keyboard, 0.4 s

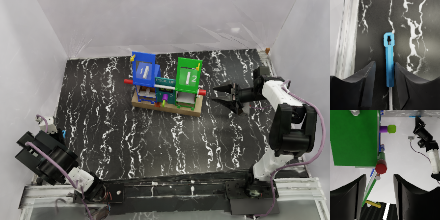R 190 773 529, -84 51 17, -18 3 -98, 47. L -505 947 410, -13 63 76, 99 2 16, 30. Camera 967, -2 86 51, 100 3 0

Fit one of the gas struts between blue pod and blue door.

L> w1 x30
